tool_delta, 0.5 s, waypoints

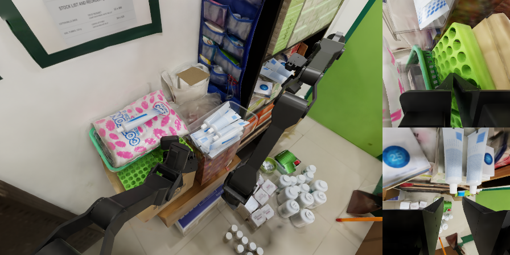R 447 507 654, 2 83 55, 70 -40 59, 29. L -71 615 348, -6 60 80, 7 80 -59, 0. Camera 663, 0 79 61, 100 0 0

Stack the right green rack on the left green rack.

R500500500500500500501 L512517488504506504500
